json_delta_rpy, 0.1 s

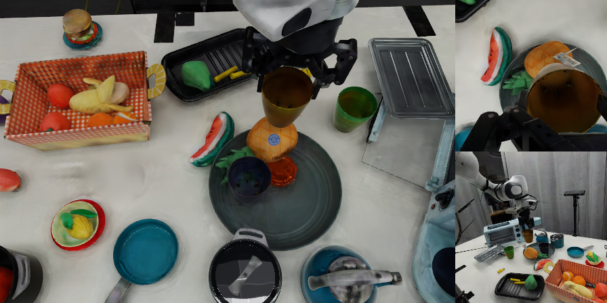R 650 44 218, -3 -2 -100, 15 99 -2, 77. Camera 954 -43 617, -45 0 -89, 0 100 -1

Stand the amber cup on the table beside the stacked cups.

{"arm": {"position": {"x": -12.7, "y": 6.9, "z": -0.9}, "rotation": {"roll": 0.0, "pitch": -0.1, "yaw": 1.0}, "grip": 0.41}}
